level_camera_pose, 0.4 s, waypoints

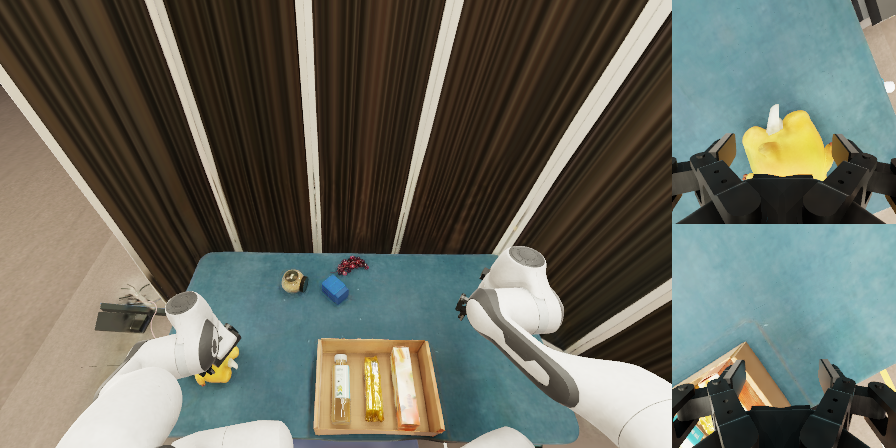R 407 846 389, 0 100 0, 85 0 -53, 66. L -347 957 329, 2 100 -3, -48 -2 -88, 85. Camera 1120, 0 73 68, 100 0 0
R602712347500600500585500447066 L413739332502600497452498412085

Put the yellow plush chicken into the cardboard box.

L378741338501600499483499401085
